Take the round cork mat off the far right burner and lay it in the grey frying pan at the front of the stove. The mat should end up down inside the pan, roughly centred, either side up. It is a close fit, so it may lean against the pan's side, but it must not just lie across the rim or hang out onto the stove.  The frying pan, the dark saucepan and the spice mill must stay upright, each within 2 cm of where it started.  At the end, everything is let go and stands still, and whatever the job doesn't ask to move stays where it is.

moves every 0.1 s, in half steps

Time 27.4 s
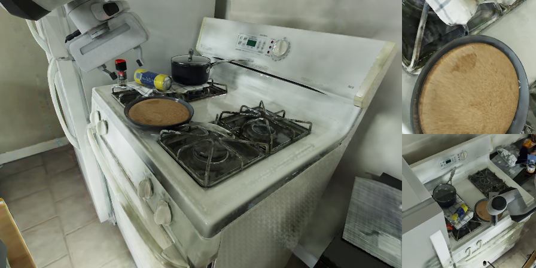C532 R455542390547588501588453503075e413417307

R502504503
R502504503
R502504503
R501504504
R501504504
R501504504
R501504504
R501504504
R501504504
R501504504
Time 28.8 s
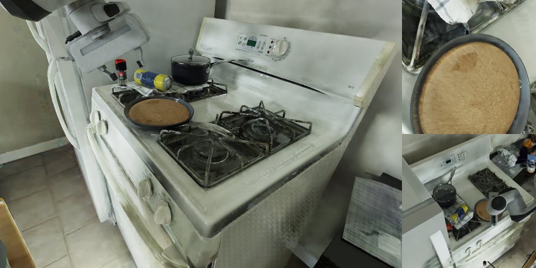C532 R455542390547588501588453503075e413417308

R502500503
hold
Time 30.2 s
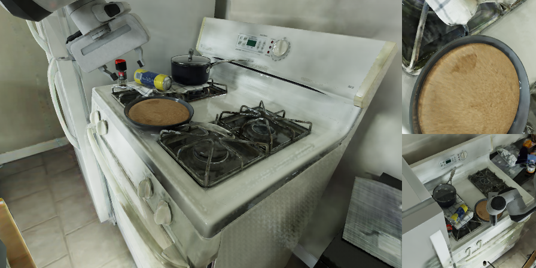C532 R455542390547588501588453503075e413417308

done
